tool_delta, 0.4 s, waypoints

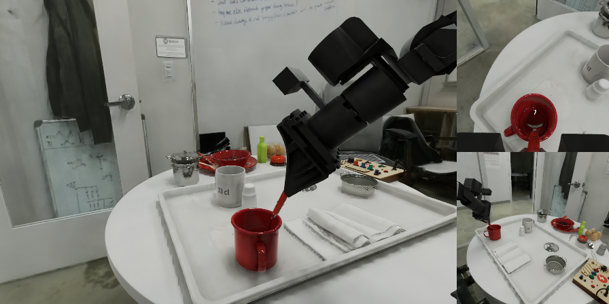R 100 158 363, -66 67 34, 43 -3 90, 14. Camera 316, -1 25 97, 100 3 0

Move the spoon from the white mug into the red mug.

R495501509500498500486
